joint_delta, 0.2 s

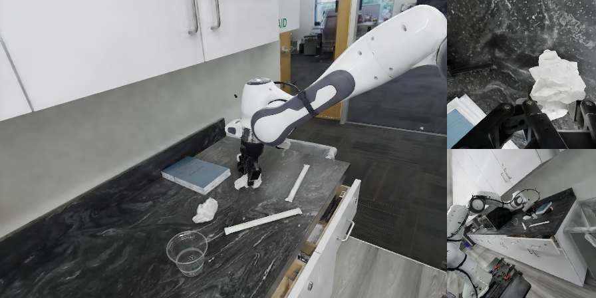R joints 0 51 6 -76 -6 135 -47, 784 51 47, 17 1 -99, -79 60 -13, 37. Camera 306 659 562, 62 -65 -45, -75 -65 -11

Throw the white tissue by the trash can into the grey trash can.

R476404492435515504536463
